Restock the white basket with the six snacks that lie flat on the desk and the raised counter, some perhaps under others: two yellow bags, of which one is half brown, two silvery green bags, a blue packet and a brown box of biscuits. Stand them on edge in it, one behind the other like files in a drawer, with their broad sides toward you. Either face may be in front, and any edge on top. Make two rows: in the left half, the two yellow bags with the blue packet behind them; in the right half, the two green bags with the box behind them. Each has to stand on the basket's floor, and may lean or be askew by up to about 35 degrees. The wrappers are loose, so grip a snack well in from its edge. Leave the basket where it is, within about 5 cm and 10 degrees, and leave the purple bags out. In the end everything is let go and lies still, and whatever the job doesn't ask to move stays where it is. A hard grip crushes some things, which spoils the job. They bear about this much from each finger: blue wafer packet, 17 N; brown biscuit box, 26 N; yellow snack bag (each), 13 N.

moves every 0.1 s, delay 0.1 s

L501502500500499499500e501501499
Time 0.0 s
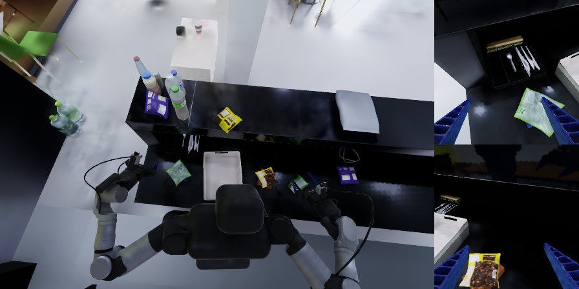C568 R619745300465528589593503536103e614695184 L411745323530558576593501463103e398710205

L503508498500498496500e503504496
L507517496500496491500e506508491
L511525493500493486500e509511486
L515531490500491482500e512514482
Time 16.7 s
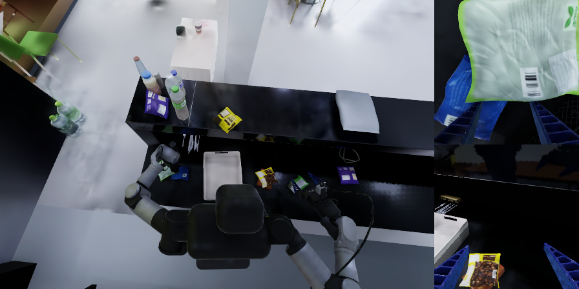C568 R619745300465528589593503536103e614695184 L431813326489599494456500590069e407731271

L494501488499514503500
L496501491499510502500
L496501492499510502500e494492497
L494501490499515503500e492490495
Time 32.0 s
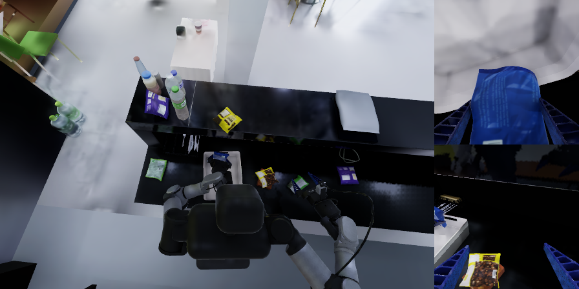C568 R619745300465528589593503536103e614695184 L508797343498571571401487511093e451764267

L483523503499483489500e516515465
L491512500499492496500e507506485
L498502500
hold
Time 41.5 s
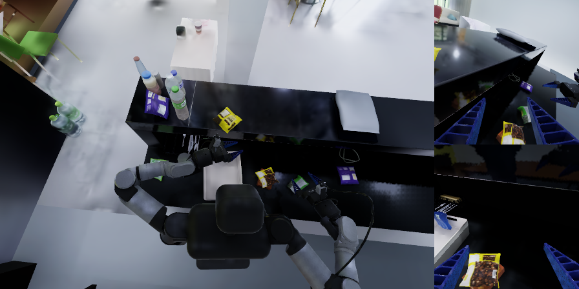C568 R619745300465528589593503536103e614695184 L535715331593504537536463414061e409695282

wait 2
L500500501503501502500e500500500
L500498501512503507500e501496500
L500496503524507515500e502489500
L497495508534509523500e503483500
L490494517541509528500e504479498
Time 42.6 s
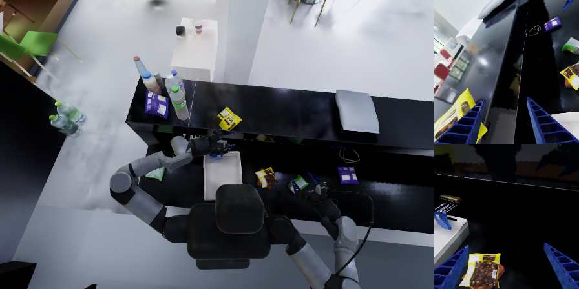C568 R619745300465528589593503536103e614695184 L524712345585538537501569427061e411682280

L454473546536499534500e503480493
L456469540529498529500e502483493
L464472529521498522500e502488494
L477481518512498512500e501493496
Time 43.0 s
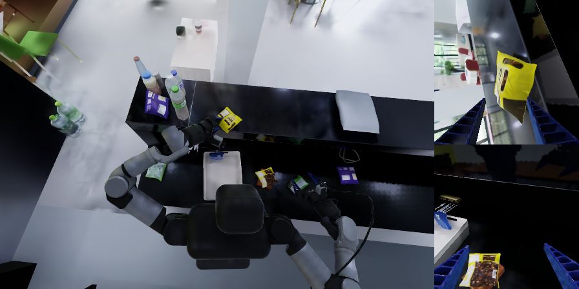C568 R619745300465528589593503536103e614695184 L507701361565550558467586462061e412676277

L491491507504499504500e500497498
L497498502
hold
hold
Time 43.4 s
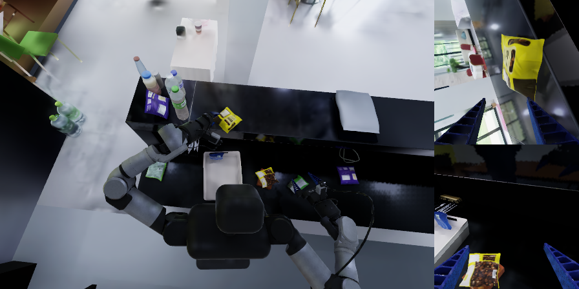C568 R619745300465528589593503536103e614695184 L505699363563550560464587465061e412674277

hold
R499502501499501503500e501501501
R495508504498504511500e504503503
R490516508495507521500e509506507
R485526510491510530500e512508510
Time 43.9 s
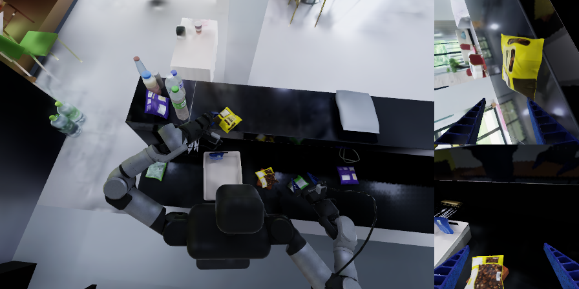C568 R618747301465526590594514532103e615696185 L504699363563550560464587465061e412674277

R482535509488512536500e514510513
R478545505484514540500e515511515
R475553500479515541500e515510516
R472557493476515540500e514509516
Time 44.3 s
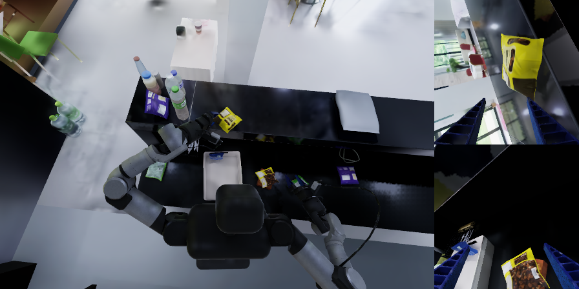C568 R612762304470527591576565506103e621700190 L504699363563550560464587465061e412674277

R471557487475515537500e513508516
R471555481475514532500e511507515
R473548478478511526500e509505513
R478536480482508519500e507504510
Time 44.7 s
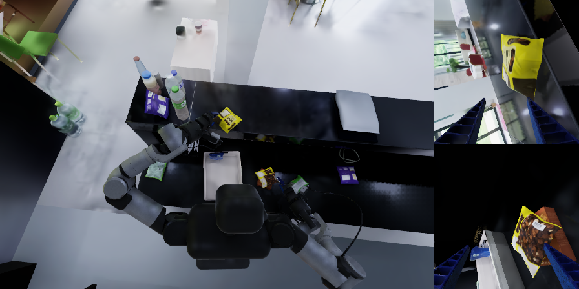C568 R599787297471545585528589463103e626703196 L504699363563550560464587465061e412674277

R487522486488505511500e504502506
R494508495496502505500e502501502
R498501499
hold
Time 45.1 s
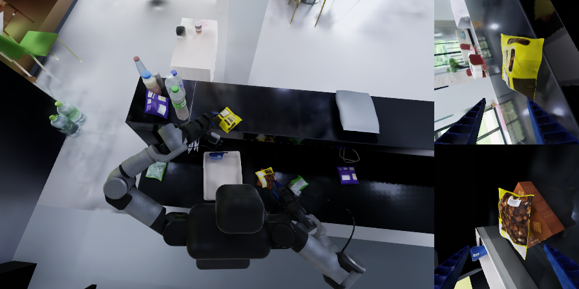C568 R596793294470550581517587453103e627703198 L504699363563550560464587465061e412674277

hold
hold
R500501500500500499460
R500501500500500499460
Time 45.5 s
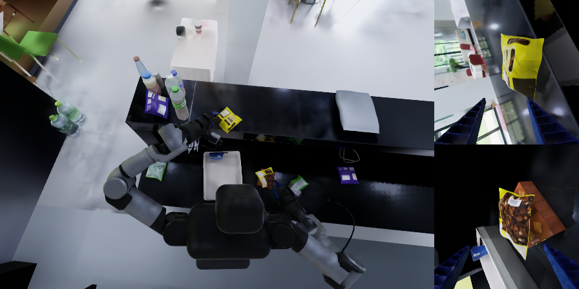C568 R596793294470550581517587453096e627704198 L504699363563550560464587465061e412674277

R500500500500500500467
R500499500500500500486
hold
hold
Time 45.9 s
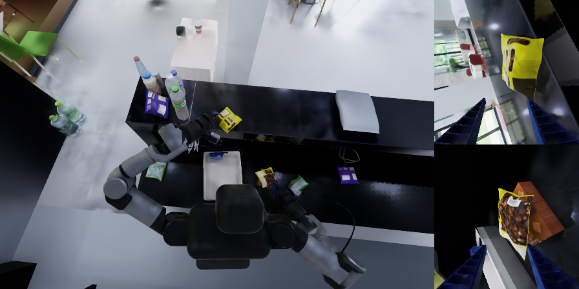C568 R596793294470550581517587453057e627704198 L504699363563550560464587465061e412674277

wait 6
R500506501
R501512502
R502514502
R502514502
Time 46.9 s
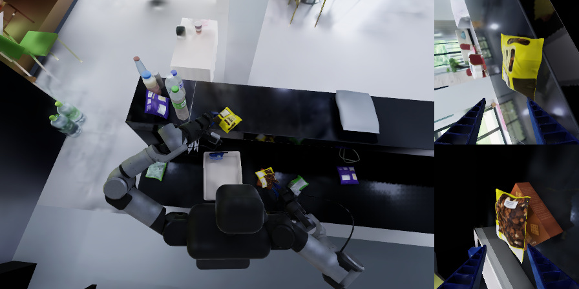C568 R596795294470550581517587453057e627706198 L504699363563550560464587465061e412674277

R501514502
R501513501500500501500
R500510502
R499509503
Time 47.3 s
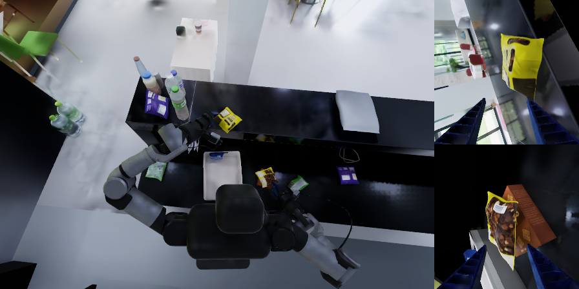C568 R597801295470550581517587453057e628711200 L504699363563550560464587465061e412674277

R497505507
R497503509
R496501511
R494500511
